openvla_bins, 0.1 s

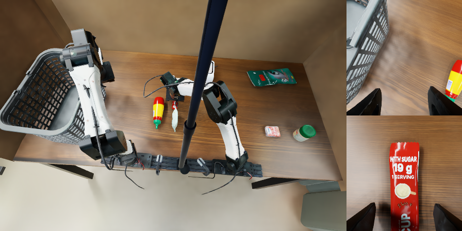R 12 -112 1033, 0 5 100, 100 5 0, 62. L -284 -146 697, -17 3 99, 94 -28 17, 46. Camera 881, 2 -47 -88

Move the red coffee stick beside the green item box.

128 129 129 128 128 128 152 128 128 128 128 128 128 115
